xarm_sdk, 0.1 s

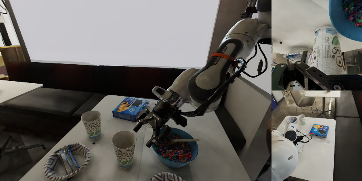R 541 178 86, 33 70 -64, -91 42 0, 88. Camera 330 500 461, 53 -74 -41, -82 -58 -1
arm.set_servo_cartesian([540.7, 178.0, 86.0, -179.7, 50.3, -114.6])
arm.set_gripper_position(846)

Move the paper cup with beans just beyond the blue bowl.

arm.set_servo_cartesian([553.3, 204.4, 71.5, -179.8, 51.9, -114.8])
arm.set_gripper_position(850)
